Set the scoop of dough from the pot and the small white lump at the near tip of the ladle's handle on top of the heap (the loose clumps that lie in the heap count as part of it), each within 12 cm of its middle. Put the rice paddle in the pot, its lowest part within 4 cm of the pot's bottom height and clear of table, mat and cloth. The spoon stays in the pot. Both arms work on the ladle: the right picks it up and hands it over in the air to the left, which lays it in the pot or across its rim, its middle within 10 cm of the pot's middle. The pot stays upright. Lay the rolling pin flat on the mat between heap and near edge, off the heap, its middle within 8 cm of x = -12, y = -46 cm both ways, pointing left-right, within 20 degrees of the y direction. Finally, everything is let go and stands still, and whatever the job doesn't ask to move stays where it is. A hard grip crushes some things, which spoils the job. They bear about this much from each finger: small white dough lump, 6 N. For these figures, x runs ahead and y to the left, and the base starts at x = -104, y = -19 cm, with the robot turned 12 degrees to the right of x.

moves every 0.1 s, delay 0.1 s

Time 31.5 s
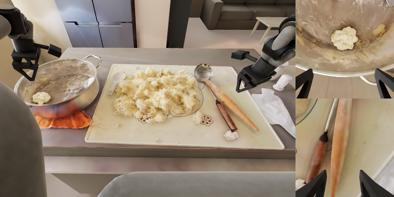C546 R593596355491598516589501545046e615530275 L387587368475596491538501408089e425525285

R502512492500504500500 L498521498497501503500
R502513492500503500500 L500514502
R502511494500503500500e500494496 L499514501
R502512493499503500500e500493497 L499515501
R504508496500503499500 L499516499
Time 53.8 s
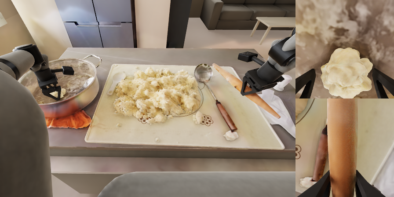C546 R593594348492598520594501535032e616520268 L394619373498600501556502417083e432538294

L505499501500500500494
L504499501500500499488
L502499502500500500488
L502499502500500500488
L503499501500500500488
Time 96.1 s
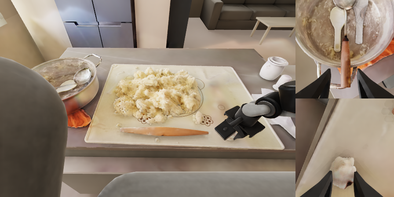C546 R577619319499600499454500589028e611509259 L387568346525586545587500450038e415505247

R498475502
R500468504
R496453508
R495443510
R497460508
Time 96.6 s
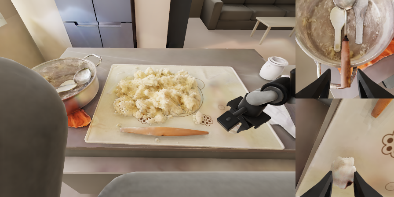C546 R575605320500600498454502589028e611505255 L387568346525586545587500450038e415505247

R501484503
R501500496
R501501496
R501500497
R501500497
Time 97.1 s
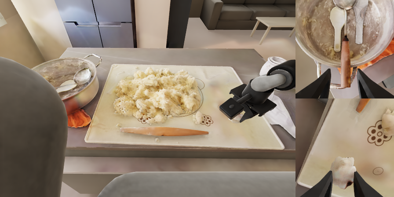C546 R575598323500600501453499588028e610502251 L387568346525586545587500450038e415505247

R501500497
hold
hold
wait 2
R492498510499502501500
R485497520499505501500
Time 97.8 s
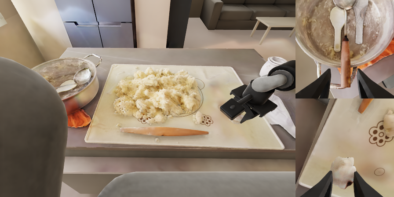C546 R575598322499600499454500589028e610503252 L387568346525586545587500450038e415505247

R479495531501507501500
R476495532501507501500
R476496532500507501500
R484497522500505501500
R484497521500505501500
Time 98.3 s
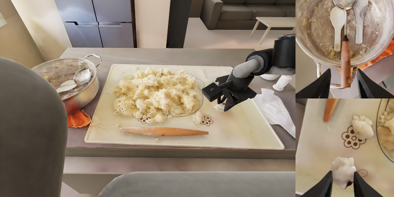C546 R565596334496600499465500593028e607505265 L387568346525586545587500450038e415505247

R482497527500507501500
R476495534500508502500
R479496523500504501500
R482498522500505501500
R480497527500507501500
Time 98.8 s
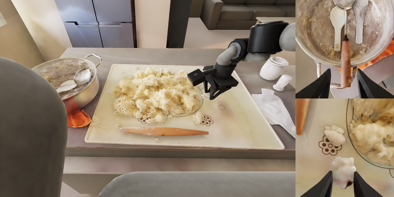C546 R557595345494600499475500597028e603508276 L387568346525586545587500450038e415505247

R475494533500508502500
R479495523500505502500
R481498522500505501500
R480498527500507501500
R474497532500508502500
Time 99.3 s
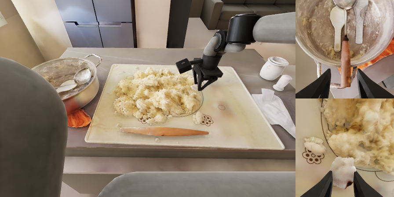C546 R548594360491600499488500599028e596513287 L387568346525586545587500450038e415505247

R477496522500505502500
R479499521500505501500e484514519
R478501526499506501500e479516521
R474502532500507502500
R479501521500504501500
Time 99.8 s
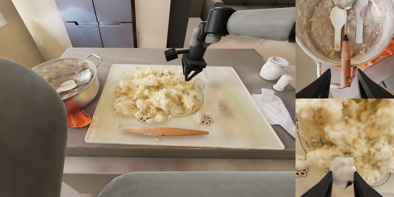C546 R539593371488599499498501600028e588518297 L387568346525586545587500450038e415505247

R479503521500504501500
R479505527500506501500
R476508529500506501500
R478506518500503501500
R482510512
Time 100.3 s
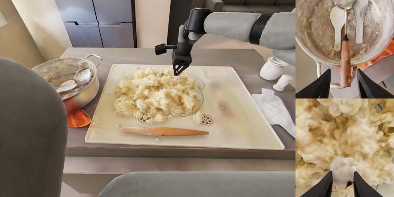C546 R530597383486599500508502600028e574525305 L387568346525586545587500450038e415505247

R489513511
R492515509
R491512507
R491508507
R492505506
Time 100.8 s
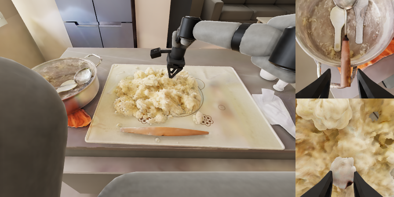C546 R527603387486599499508502600028e568529308 L387568346525586545587500450038e415505247

R494505506
R494504506501501500500
R494504506
R494504505
R495503504
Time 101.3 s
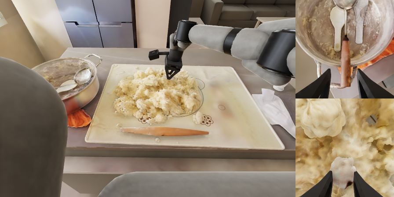C546 R525606389486599499509502600028e564531309 L387568346525586545587500450038e415505247

R497501503501500500519
R498498503501500500519
R498498503501500500512
R498498503
R497498501
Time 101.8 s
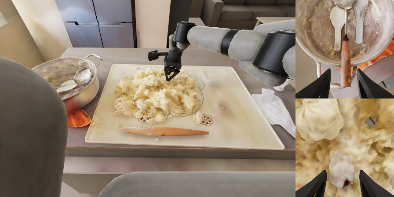C546 R525607389486599499509502600046e563532309 L387568346525586545587500450038e415505247

R499498501
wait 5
R500490500
R500481500
R503466497
R508457494
R518454487
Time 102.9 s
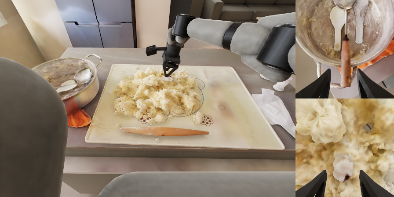C546 R523599389485599500507501600046e565528308 L387568346525586545587500450038e415505247

R524457480
R527459476
R529459477
R520474486
R511490495
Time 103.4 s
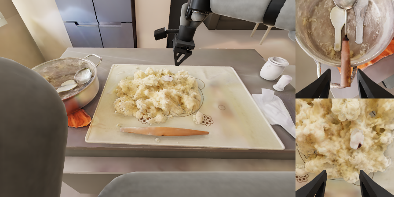C546 R532577379486599502508499600046e577515301 L387568346525586545587500450038e415505247

R504501497
R502503496
R501502497
R500501498
hold
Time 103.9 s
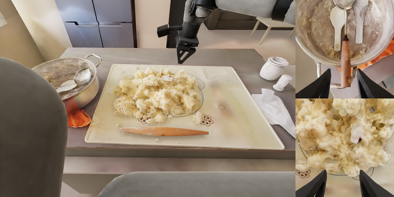C546 R533577379486599501508500600046e579514300 L387568346525586545587500450038e415505247

hold
hold
hold
hold
hold
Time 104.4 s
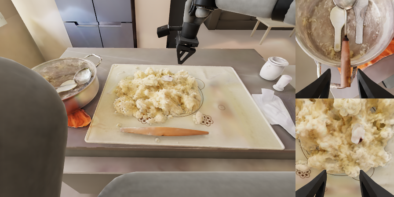C546 R533578379486599501508501600046e579514300 L387568346525586545587500450038e415505247

hold
hold
hold
hold
hold
